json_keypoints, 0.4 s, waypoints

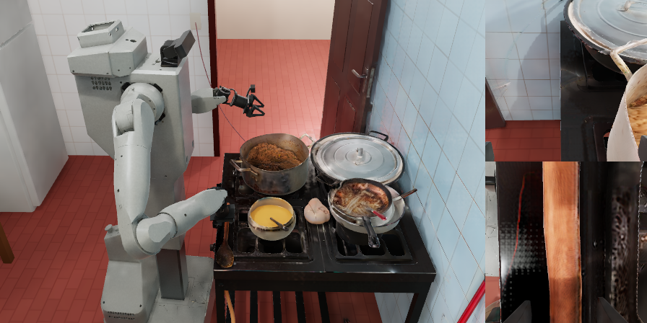R 296 -111 18, 11 36 -93, 99 7 15, 41. L 408 466 261, 93 7 -37, 8 -100 0, 89. Camera 507 -1541 1320, -8 82 -56, 100 10 0
{"right": {"points": [282.3, -153.8, 129.4, 265.7, -113.0, 13.8, 325.5, -108.6, 22.6]}, "left": {"points": [297.2, 456.8, 305.4, 412.4, 411.5, 260.6, 403.9, 519.9, 260.9]}}

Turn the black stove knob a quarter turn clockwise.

{"right": {"points": [258.0, -182.6, 161.2, 249.3, -132.5, 48.2, 309.9, -135.6, 59.0]}, "left": {"points": [297.1, 456.9, 305.4, 412.4, 411.6, 260.5, 403.8, 520.0, 260.9]}}
